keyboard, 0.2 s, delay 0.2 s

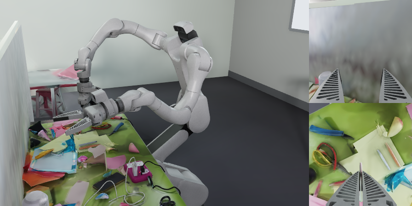R -394 711 1647, 0 100 0, -9 0 -100, 5. L -364 492 1088, -80 11 -59, -60 -8 80, 119. Base. Camera 821, 0 34 94, 100 0 0

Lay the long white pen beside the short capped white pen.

R> d6 f11 s16 q8 x5
